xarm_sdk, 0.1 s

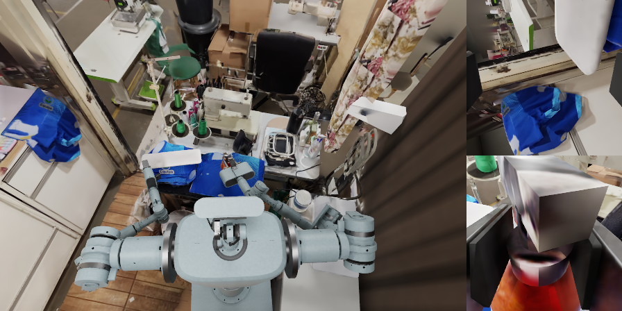R 536 -1 231, 87 33 -35, 36 -93 0, 35. L 510 433 195, 85 38 -35, -39 1 -92, 88. Camera -148 6 1431, 51 -3 -86, -4 -100 1
right.set_servo_cartesian([536.4, -0.7, 231.2, -179.9, -69.3, 20.8])
right.set_gripper_position(336)
left.set_servo_cartesian([510.2, 433.2, 195.2, -110.9, 8.9, -69.3])
left.set_gripper_position(845)

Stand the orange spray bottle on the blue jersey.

right.set_servo_cartesian([532.2, 7.1, 231.2, -180.9, -69.6, 22.7])
right.set_gripper_position(0)
left.set_servo_cartesian([511.9, 433.4, 197.1, -111.0, 8.7, -69.1])
left.set_gripper_position(847)
